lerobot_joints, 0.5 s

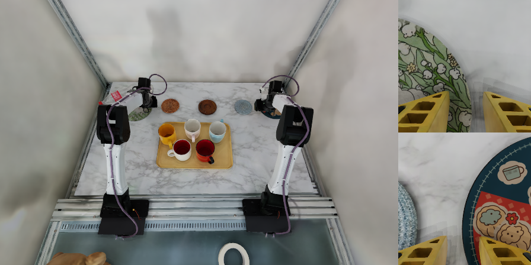R joints -8 133 99 -27 -6 -11, 551 -377 16, 50 2 -87, 5 -100 0, 27. L joints -4 137 105 -28 -6 -8, 574 269 15, 51 5 -86, 9 -100 -1, 27. Camera -109 -6 852, 50 -1 -86, -1 -100 1
{"right_j1.pos": -8.1, "right_j2.pos": 132.6, "right_j3.pos": 99.0, "right_j4.pos": -26.6, "right_j5.pos": -6.3, "right_j6.pos": -10.8, "right_grip.pos": 29, "left_j1.pos": -4.3, "left_j2.pos": 136.7, "left_j3.pos": 105.0, "left_j4.pos": -27.6, "left_j5.pos": -6.1, "left_j6.pos": -7.7, "left_grip.pos": 29}

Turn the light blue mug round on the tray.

{"right_j1.pos": -6.4, "right_j2.pos": 122.6, "right_j3.pos": 100.3, "right_j4.pos": -36.7, "right_j5.pos": -6.6, "right_j6.pos": -10.9, "right_grip.pos": 30, "left_j1.pos": -5.2, "left_j2.pos": 127.2, "left_j3.pos": 105.7, "left_j4.pos": -38.0, "left_j5.pos": -4.3, "left_j6.pos": -5.5, "left_grip.pos": 30}
